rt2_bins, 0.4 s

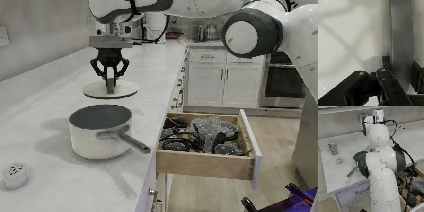R 629 395 176, 3 3 -100, 30 95 3, 21. Camera -272 630 449, 84 -40 -37, -43 -90 0

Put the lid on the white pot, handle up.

0 70 172 124 128 128 128 255
